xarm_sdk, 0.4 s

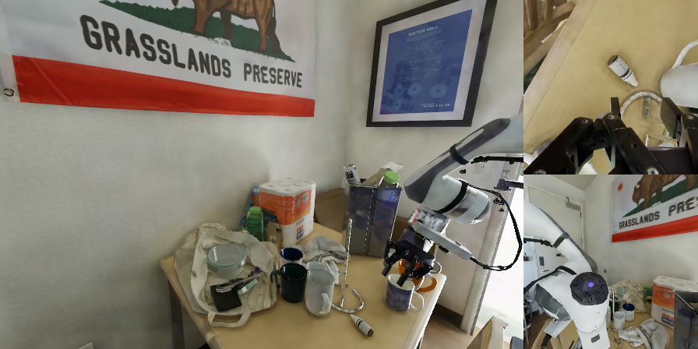R 453 -61 164, 19 51 -84, 79 43 43, 44. Camera 279 604 604, 75 -62 -22, -63 -78 1
arm.set_servo_cartesian([452.9, -60.6, 163.9, 152.7, -18.7, 127.9])
arm.set_gripper_position(424)

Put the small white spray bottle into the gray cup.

arm.set_servo_cartesian([442.5, 12.4, 119.4, 168.0, 12.4, 154.8])
arm.set_gripper_position(430)
